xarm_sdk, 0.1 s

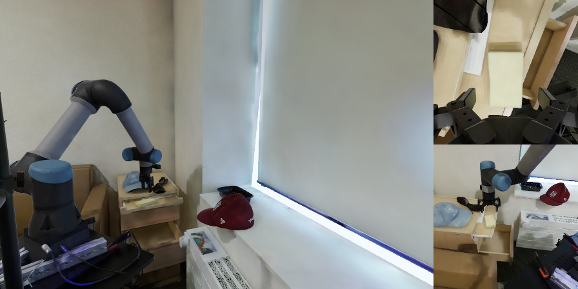R 589 161 60, 0 0 -100, -32 -95 0, 85. Camera -388 -829 530, 88 45 -13, 45 -89 2
arm.set_servo_cartesian([589.3, 161.1, 59.8, -180.0, 0.0, -18.4])
arm.set_gripper_position(848)

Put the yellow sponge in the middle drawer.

arm.set_servo_cartesian([588.5, 162.3, 49.3, -179.9, 0.0, -18.3])
arm.set_gripper_position(850)
